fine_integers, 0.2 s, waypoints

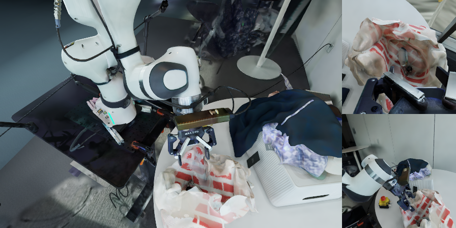R 432 -118 182, 41 -43 -81, -72 -69 0, 88. Camera 490 -368 696, -33 57 -75, 87 50 0
43196,-11820,18189,25480,-10887,8341,8802

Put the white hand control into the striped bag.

done
